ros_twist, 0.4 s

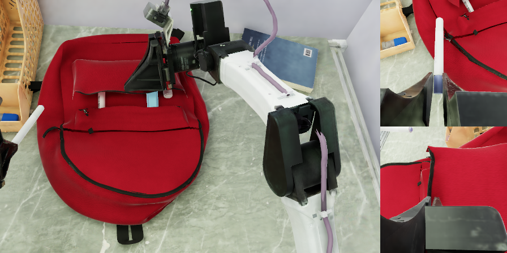R 470 23 135, -16 98 -14, 91 9 -40, 4. L 305 217 175, 85 -29 -44, -32 -95 2, 12. Camera 5 -4 760, 50 -12 -86, -5 -99 12

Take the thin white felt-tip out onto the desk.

right_twist: {linear: {x: 0.000, y: 0.000, z: 0.000}, angular: {x: 0.00, y: 0.00, z: 0.00}}
right_gripper: {position: 0.000}
left_twist: {linear: {x: -0.003, y: 0.097, z: -0.056}, angular: {x: -0.04, y: -0.07, z: -0.08}}
left_gripper: {position: 0.000}
